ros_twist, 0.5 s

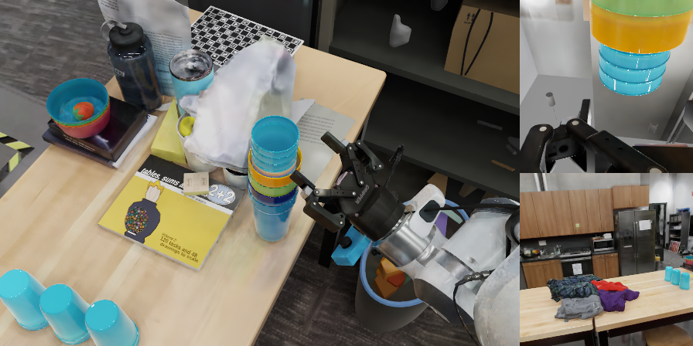R 623 262 281, 23 89 40, -97 24 3, 88. Camera 145 159 910, 54 20 -82, 35 -94 0

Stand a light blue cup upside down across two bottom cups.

twist: {linear: {x: 0.000, y: 0.000, z: 0.001}, angular: {x: 0.00, y: -0.01, z: -0.01}}
gripper: {position: 0.088}
